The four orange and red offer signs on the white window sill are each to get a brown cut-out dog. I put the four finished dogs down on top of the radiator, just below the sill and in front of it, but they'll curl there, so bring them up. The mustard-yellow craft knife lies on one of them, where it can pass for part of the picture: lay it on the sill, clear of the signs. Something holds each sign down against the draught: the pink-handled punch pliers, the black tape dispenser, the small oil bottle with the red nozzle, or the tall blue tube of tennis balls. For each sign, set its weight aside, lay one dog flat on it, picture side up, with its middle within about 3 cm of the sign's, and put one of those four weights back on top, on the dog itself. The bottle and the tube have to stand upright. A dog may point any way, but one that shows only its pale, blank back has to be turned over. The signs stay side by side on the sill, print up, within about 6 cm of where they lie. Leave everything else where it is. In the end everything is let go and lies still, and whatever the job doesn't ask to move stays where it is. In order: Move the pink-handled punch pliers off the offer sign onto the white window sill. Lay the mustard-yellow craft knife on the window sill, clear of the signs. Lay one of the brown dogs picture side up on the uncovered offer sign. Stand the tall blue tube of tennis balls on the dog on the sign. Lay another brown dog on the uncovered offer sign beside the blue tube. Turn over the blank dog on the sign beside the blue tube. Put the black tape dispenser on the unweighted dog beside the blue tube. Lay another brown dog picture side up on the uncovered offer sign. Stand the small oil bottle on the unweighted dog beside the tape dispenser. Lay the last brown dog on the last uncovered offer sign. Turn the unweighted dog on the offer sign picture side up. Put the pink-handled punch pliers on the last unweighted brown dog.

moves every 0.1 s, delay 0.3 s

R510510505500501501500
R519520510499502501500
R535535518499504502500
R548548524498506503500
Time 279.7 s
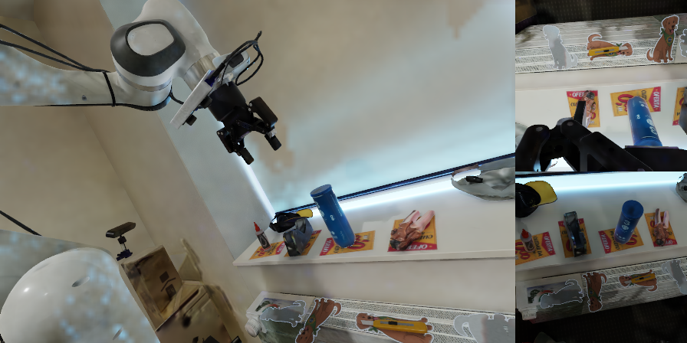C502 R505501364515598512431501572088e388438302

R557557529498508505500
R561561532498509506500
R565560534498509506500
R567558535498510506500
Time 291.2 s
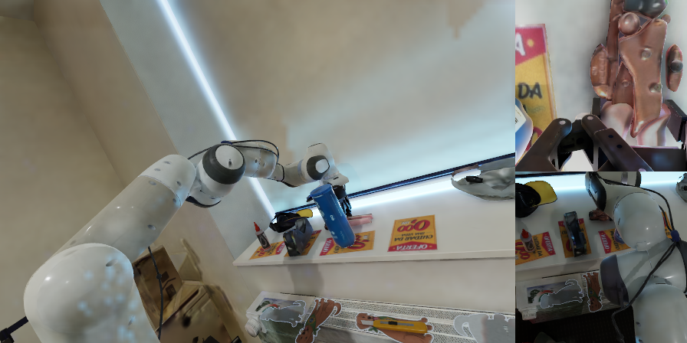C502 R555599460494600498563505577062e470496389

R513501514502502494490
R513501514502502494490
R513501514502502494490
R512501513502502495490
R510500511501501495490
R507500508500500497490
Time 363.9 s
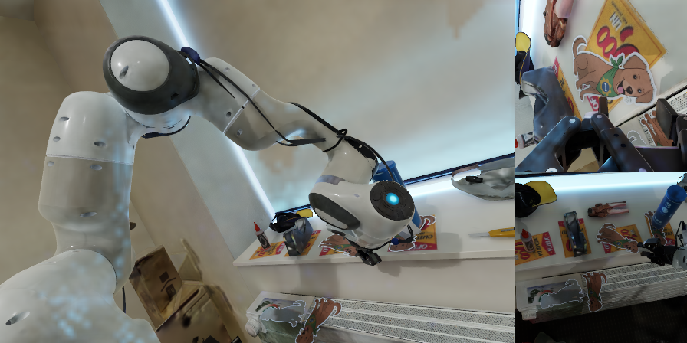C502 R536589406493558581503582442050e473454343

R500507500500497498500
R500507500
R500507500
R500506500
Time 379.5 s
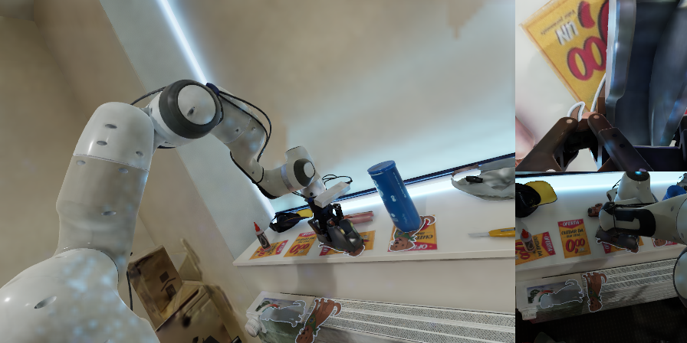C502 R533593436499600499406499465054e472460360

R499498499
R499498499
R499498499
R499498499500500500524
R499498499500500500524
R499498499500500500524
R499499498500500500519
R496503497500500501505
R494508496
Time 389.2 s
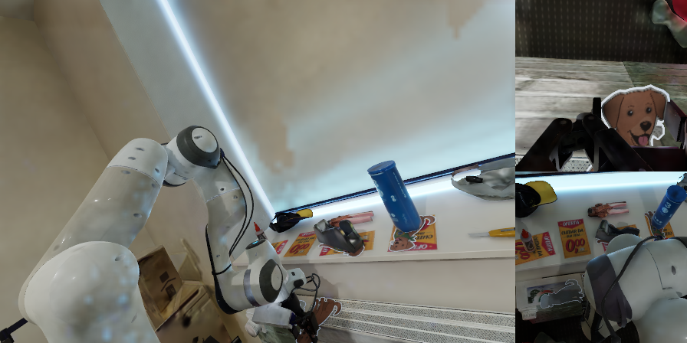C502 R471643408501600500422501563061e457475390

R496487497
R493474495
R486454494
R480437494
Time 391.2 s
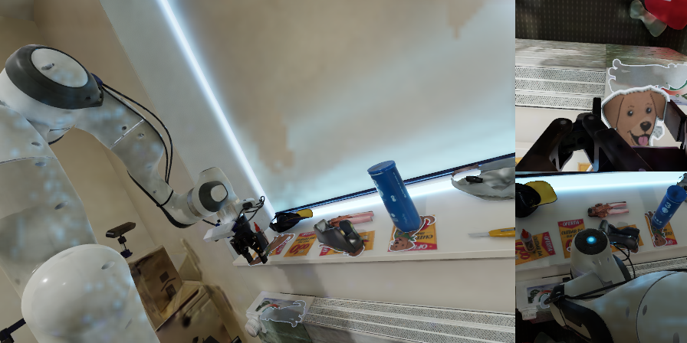C502 R464576425502600499422502562061e426431348

R556529576
R552532571500497500490
R539539553
R527545538
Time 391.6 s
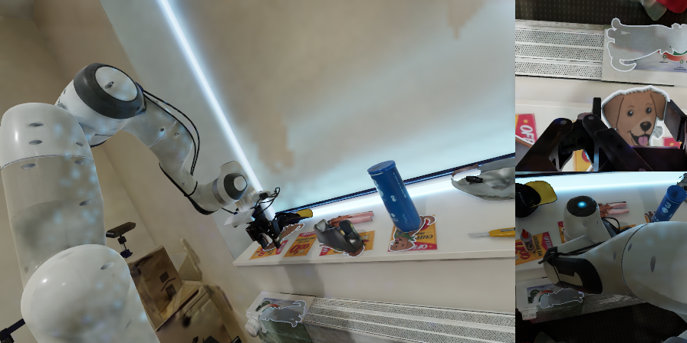C502 R478578444501600499422501562061e438438361

R517542524
R513536518
R512528516501498498490
R512523516502498498490
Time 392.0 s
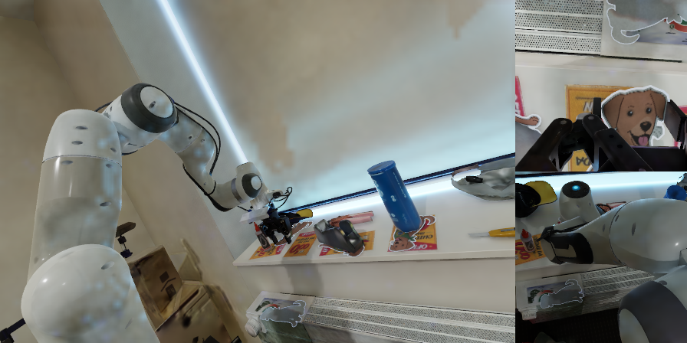C502 R486586455499600499422500562061e447447372

R512522515502498498490
R511522515502498498490
R511524515502498497490
R511525515502498497490
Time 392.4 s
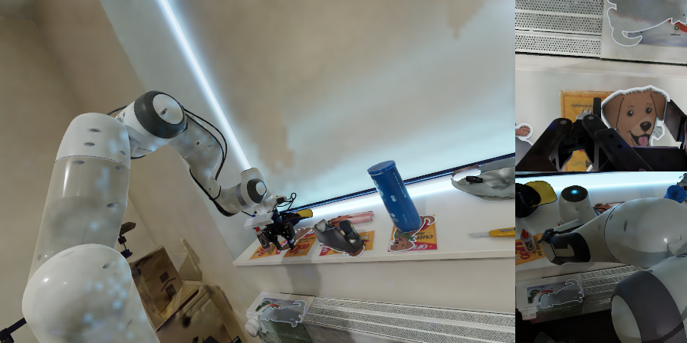C502 R487592456498600497421500562061e449451375

R511522515502498497490
R511519515502498498490
R511516515502498498490
R511514514502498498490
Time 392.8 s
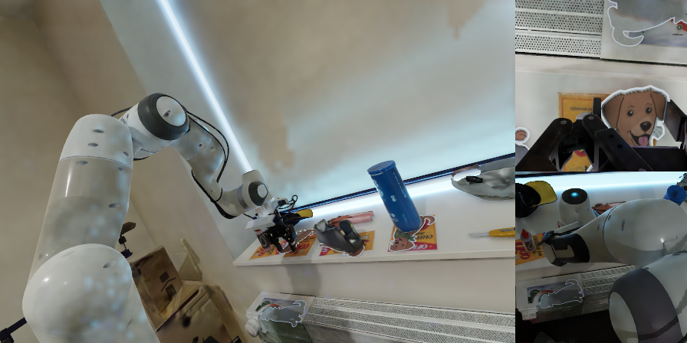C502 R487594456499600498421500561061e450452376

R511514514502498498490
R511514514502498498490
R509513512
R506512508
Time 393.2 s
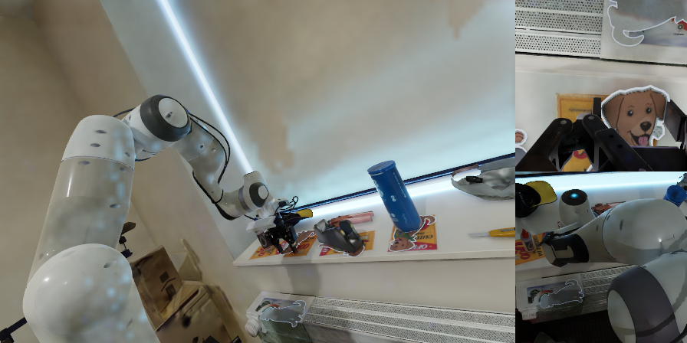C502 R487595456499600498421500561061e450453377

R502508504
R500503501
R499498499
R499498498
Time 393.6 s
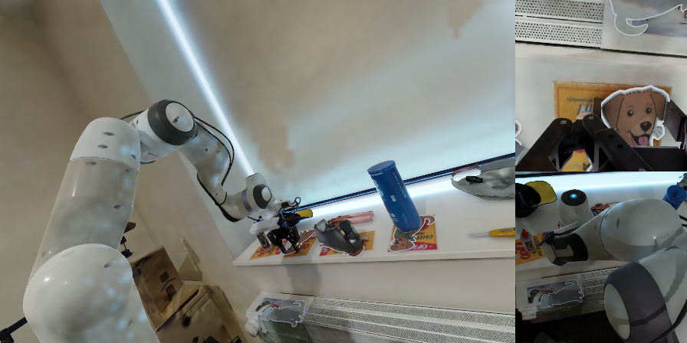C502 R490599459500600499420501560061e452456379

R499498497
R499498497
R499498497
R499498497
R499498497
R499498497
R499498497
R499498497500500500515
R499498497500500500515
R499498497500500500515
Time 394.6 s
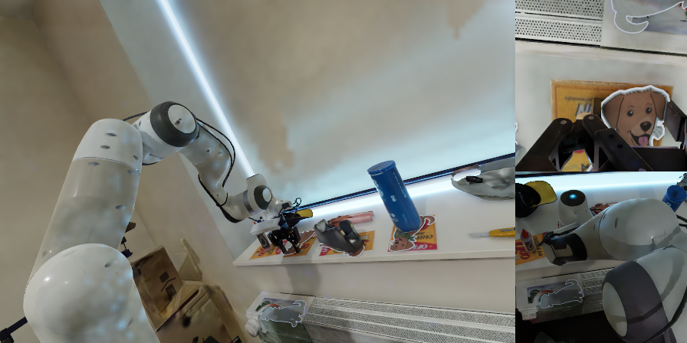C502 R490599460500600500420501560061e452457380

R499498498500500500511
R499497500
R500497501
R500498501
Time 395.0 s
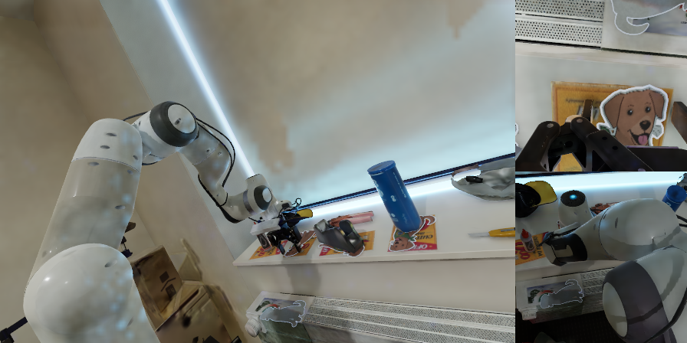C502 R490600459500600499420501560076e452457380

hold
hold
hold
hold
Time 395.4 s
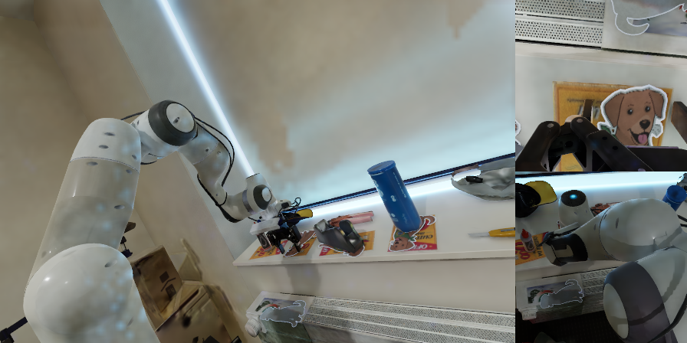C502 R490599459501600499420501560076e451456379

R499488502500501500500
R498475503500502500500
R492455511500510500500
R485439518499518501500
R476428525499526501500
R472422531499529502500
R471424536500532502500
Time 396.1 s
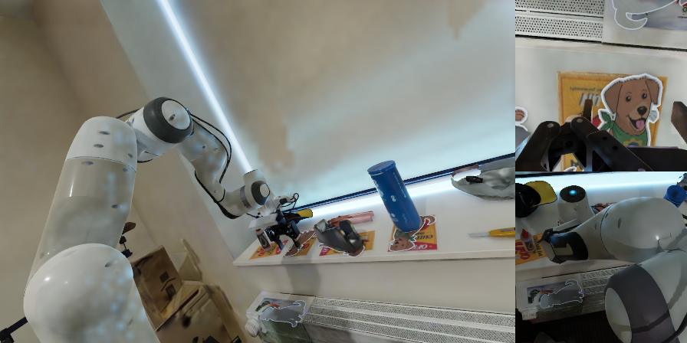C502 R490592461502600500422501563076e449453377

R472428538500533502500
R471438544500535502500
R469446550499536502500
R465468558499535502500
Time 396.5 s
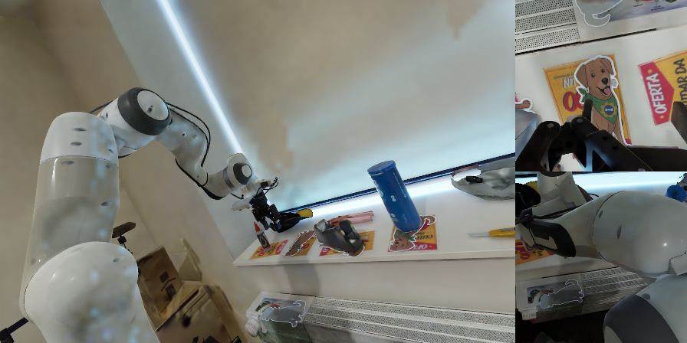C502 R482569470502600500442501581076e441446373

R462488565499533503500
R470514557499525503500
R479534547499519503500
R492534531499512503500
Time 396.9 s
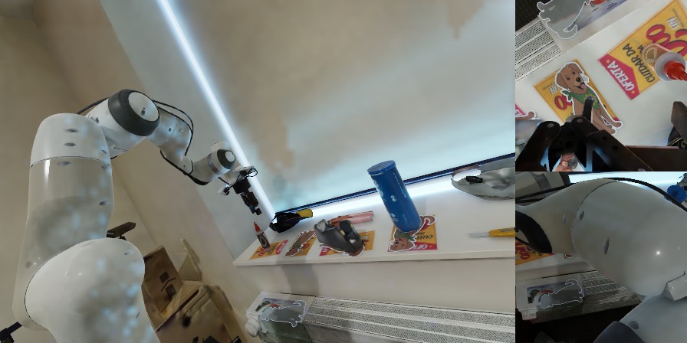C502 R472551482503600501473500596076e435445374

R500525520499508503500
R504512515500505502500
R503504512500504502500
R500502511500504502500
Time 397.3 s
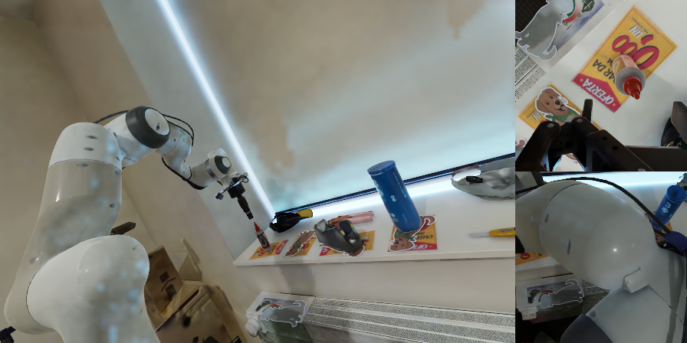C502 R465557493502600499489501599076e434451382

R498503509500503502500
R498505507499503502500
R498505505
R499504503
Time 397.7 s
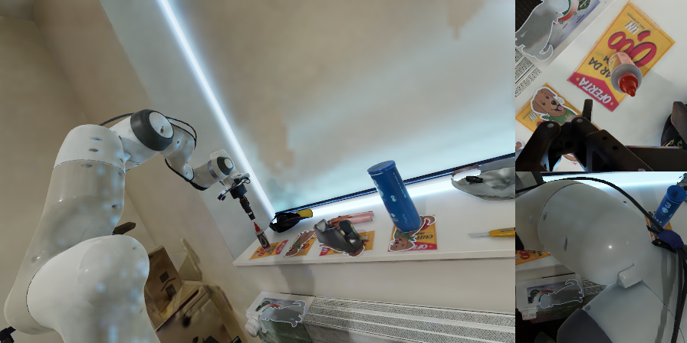C502 R466557494502600500491500600076e434453384

R500502502
hold
R500498499
R500498498
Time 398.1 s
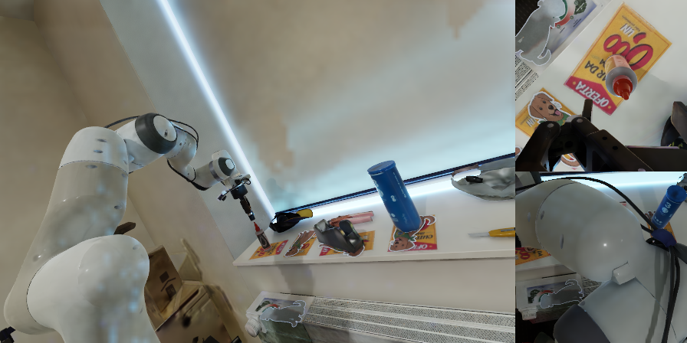C502 R465558496501600499493501600076e435454386

R500498498
R500499497
R499499497
R499499497
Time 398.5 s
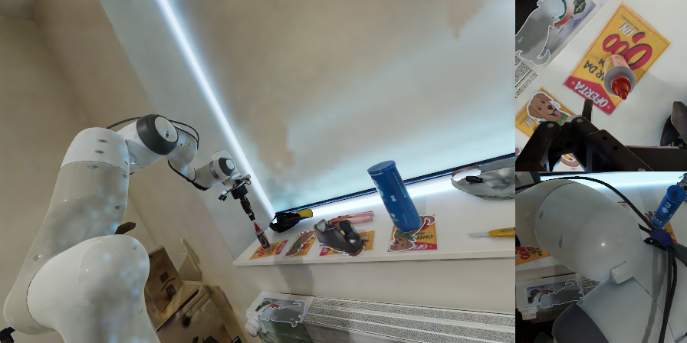C502 R465558497501600499493501600076e435455386

R499499498
R499499497
R498513496
R497527494501499500500
R498539495
R499546498
R501544501
R502540504
R502532505
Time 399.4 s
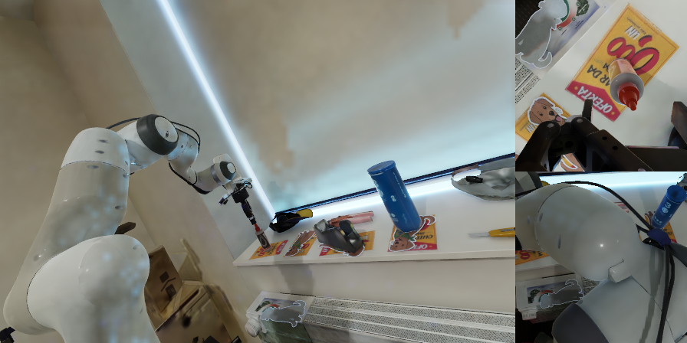C502 R464564494500600498493502600076e435456387

R502525506
R501516506
R501510506
R501506506
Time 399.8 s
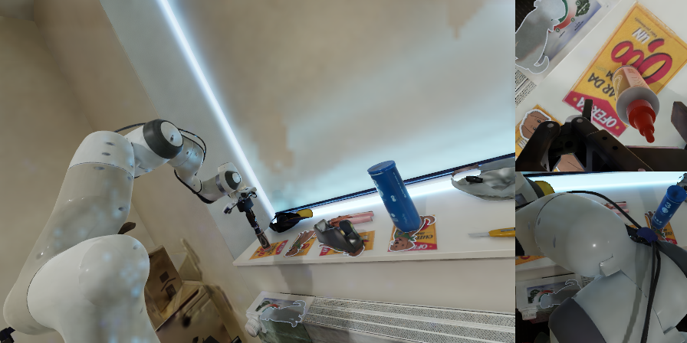C502 R464575493500600498493502600076e436459389

R502504506
R502504505
R502504505
R502505504
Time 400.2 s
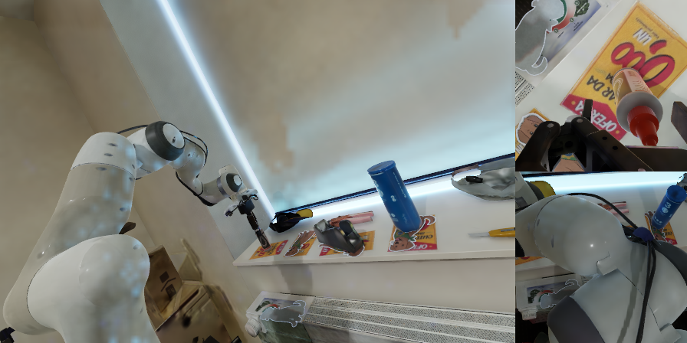C502 R464577494500600498493502600076e436460390

R501505503
R501504501
hold
hold
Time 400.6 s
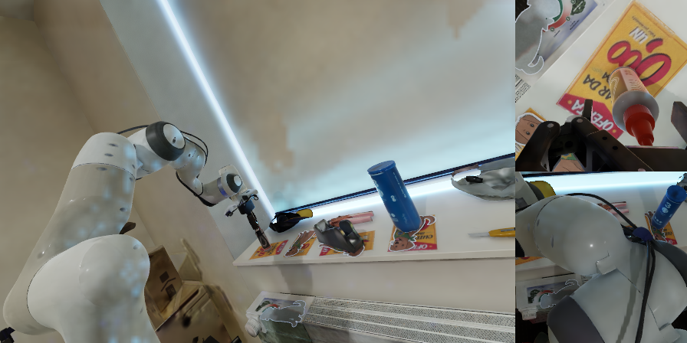C502 R465578495500600500493500600076e436460390

R501498500
R501498500
R501498500
R501498500
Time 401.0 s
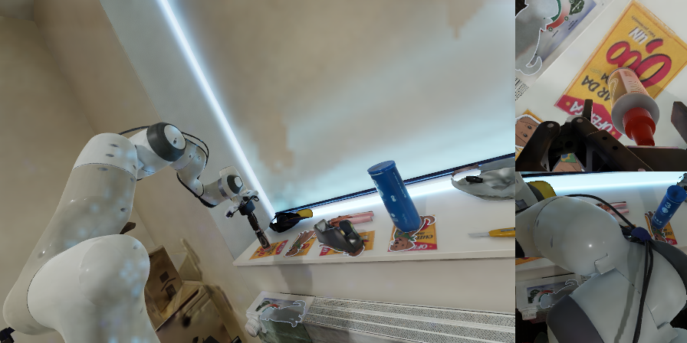C502 R465579495500600500493500600076e436461391

R501498500
R501498500
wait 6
R500500499500500500460
R500500499500500500460
R500500499500500500460
R500500499500500500460
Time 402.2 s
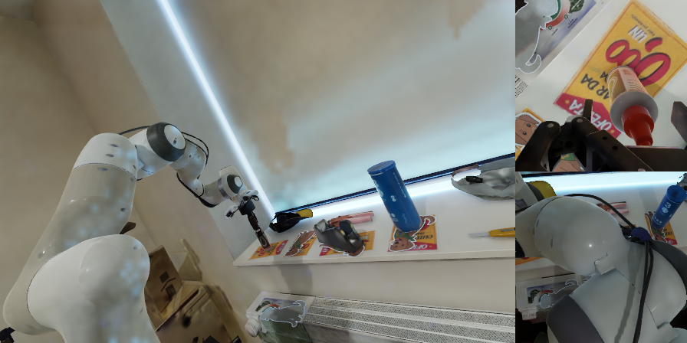C502 R465579495501600500492500600076e436461391

R500500499500500500460
R500500499500500500460
R500500499500500500460
hold
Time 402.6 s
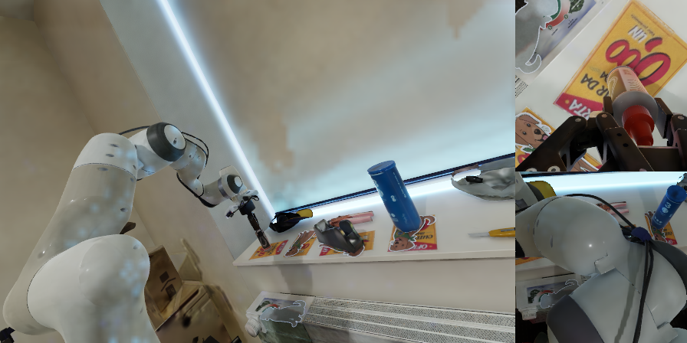C502 R465579495501600500492500600043e436460391

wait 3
R500487498
R501475498
R515462492500503501490
R528453485499506501490
R544457478499509501490
R554466473500511502490
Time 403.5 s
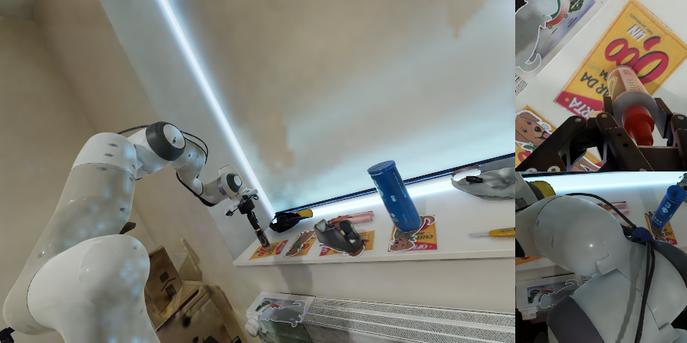C502 R465576495501600500492500600043e436459390

R558480471501512503490
R558491470501512504490
R556499471501512504490
R553501472501512504490
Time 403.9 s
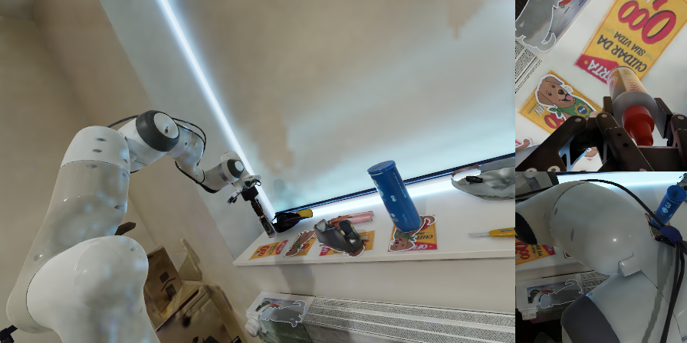C502 R480564489503600499500501600043e438455385

R542509479501510504490
R533517485501508504490
R516525495501505504490
R505531503501503503490
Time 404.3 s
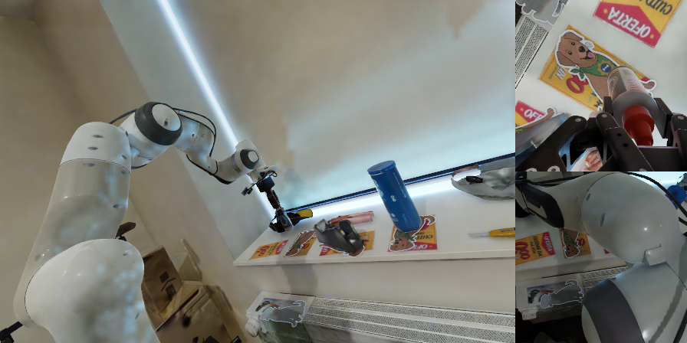C502 R500563479503600499512501599043e444454381

R498528509502502503490
R497523511503502502490
R497517511503502502490
R497514511503502502490
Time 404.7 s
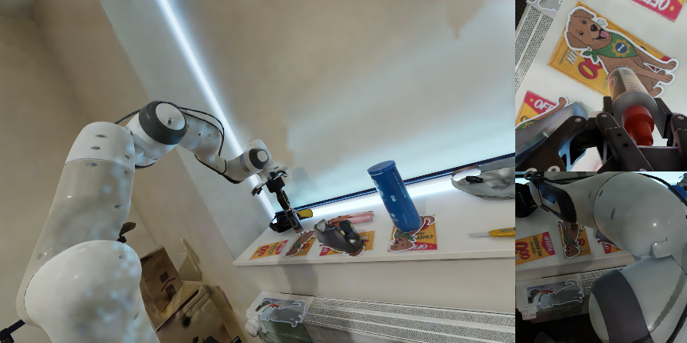C502 R507569474502600497517503599043e447456382

R497513510503502502490
R497513510503502502490
R497514510503502502490
R497515510503502502490
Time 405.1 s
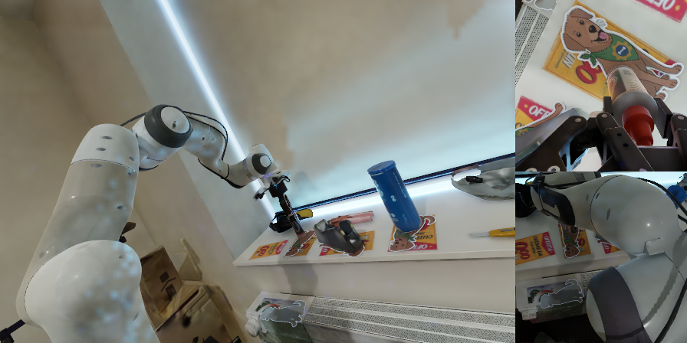C502 R507573474502600497516503599043e448458383

R497512510503502502490
R496509510503502502490
R496506510503502502490
R496504510503502502490
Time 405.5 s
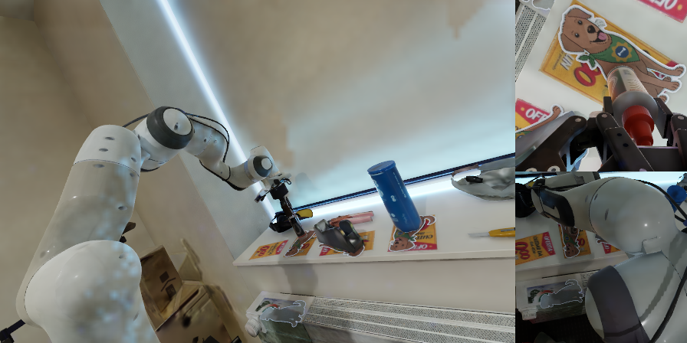C502 R507576474502600497516502599043e448459384

R497504509503502502490
R497504509503502502490
R498504508502501502490
R499504506
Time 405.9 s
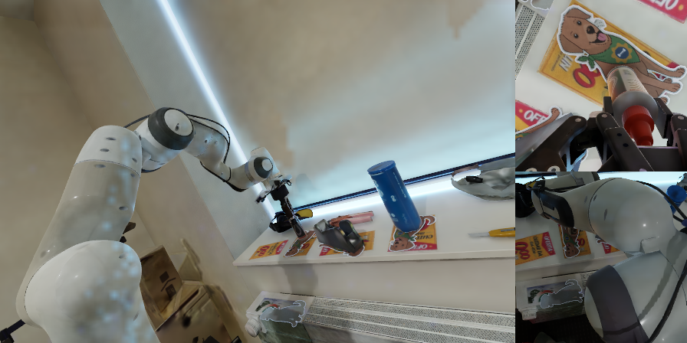C502 R507576475502600498517502599043e448459384

R500502504
R501501504
R501499503
R501499502
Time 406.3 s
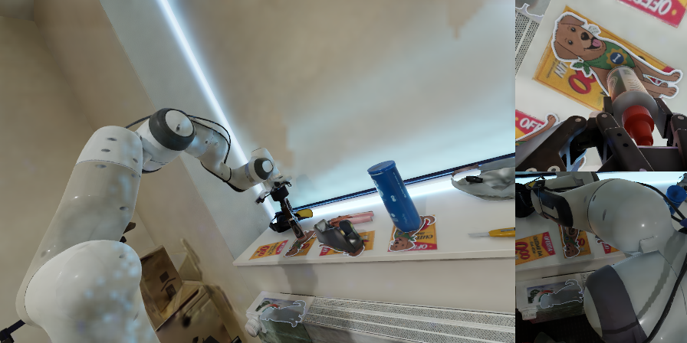C502 R506577476500600499518501598043e449460384

hold
hold
hold
R499500498
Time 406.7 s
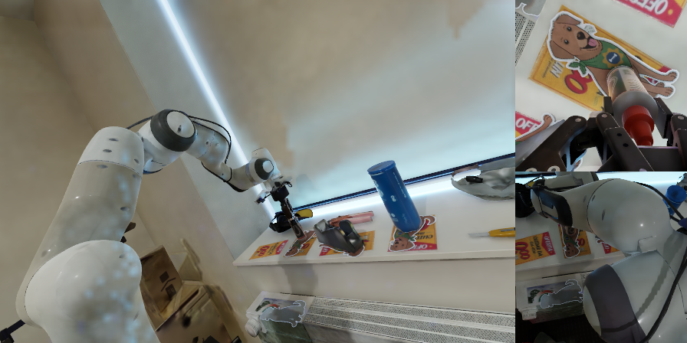C502 R507577477500600500518500598043e449460385

hold
hold
hold
hold
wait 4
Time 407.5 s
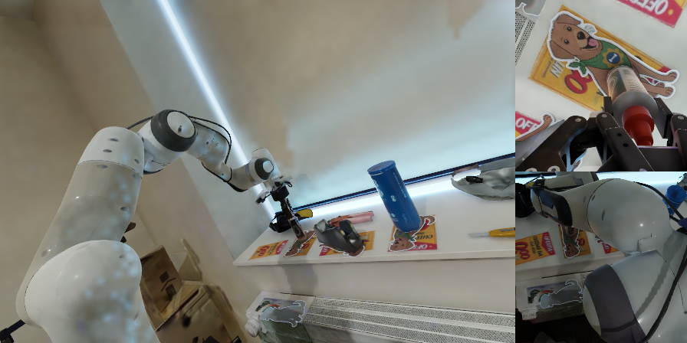C502 R506578477500600500518500598043e449461385

R500499500500500500536
R500499500500500500536
R500499500500500500536
R500499499500500500528
R500500499500500500515
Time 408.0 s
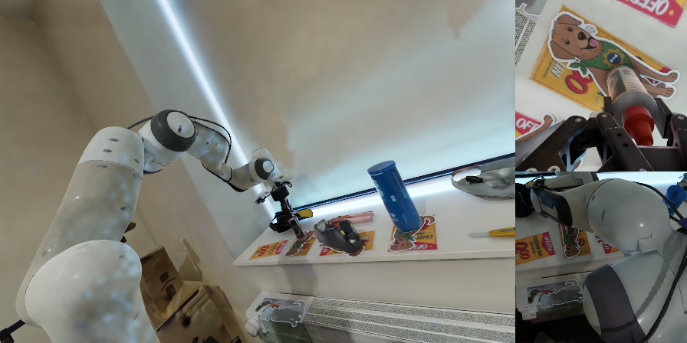C502 R506578477500600499518501598050e449461385

hold
hold
hold
hold
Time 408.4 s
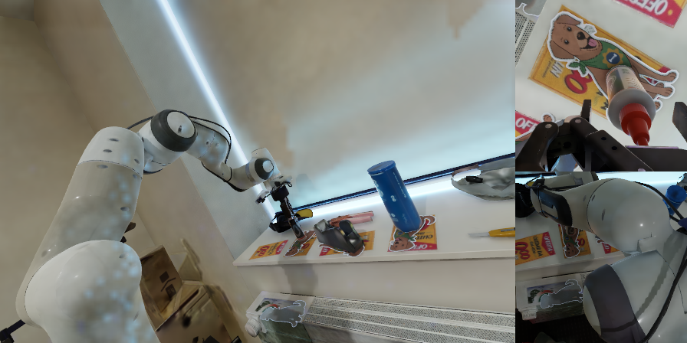C502 R506577477500600500518500598078e449460385

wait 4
R500486499
R500471499
R492449495500501500500
R485431492500502499500
R462441480500506499500
R440459468500510499500
R421483457500513499500
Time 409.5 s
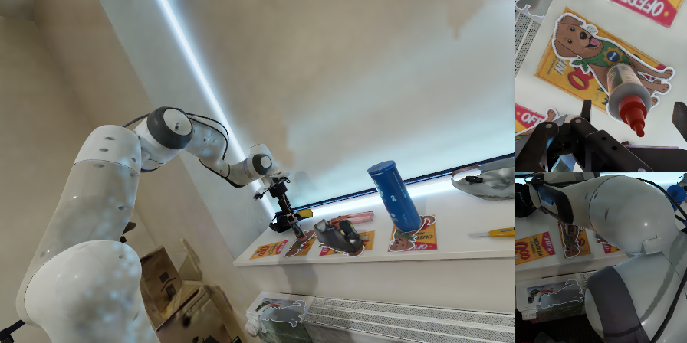C502 R506570477499600499518501598078e447457383

R413498451500514499500
R415513452501515498500
R420523454501516498500
R429538461501516497500
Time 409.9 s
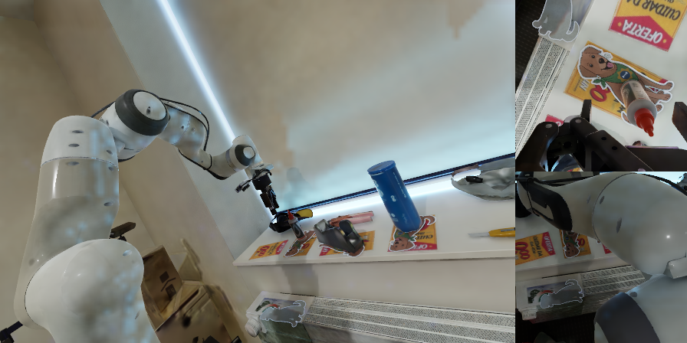C502 R491558471498600499525501597078e439446374

R437550469501516497500
R448563479502516497500
R457571486502515497500
R466577494501514497500
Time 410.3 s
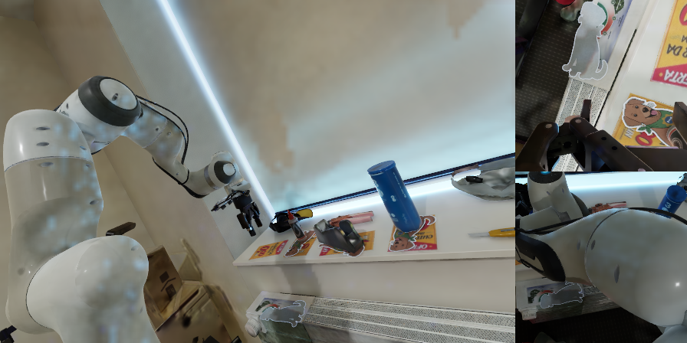C502 R465566459498600498538503592078e430438366

R471583500501514497500
R474587505501514497500
R475590507501514497500
R478589507501513497500
